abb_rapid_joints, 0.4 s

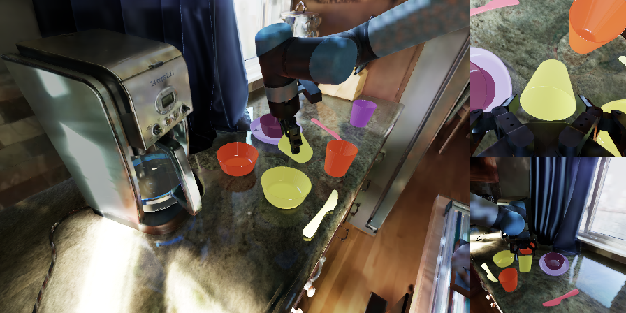R joints -187 -79 110 -116 -107 125, 500 4 73, -13 -28 -95, -76 64 -8, 85. Camera 251 516 429, 54 -59 -60, -74 -67 -1
MoveAbsJ [-186.8,-78.5,109.8,-115.6,-106.7,125.0], vmax, fine, tool0;
g_MoveTo 84.9;

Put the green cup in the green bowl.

MoveAbsJ [-186.9,-78.6,110.6,-116.8,-107.1,124.8], vmax, fine, tool0;
g_MoveTo 44.1;
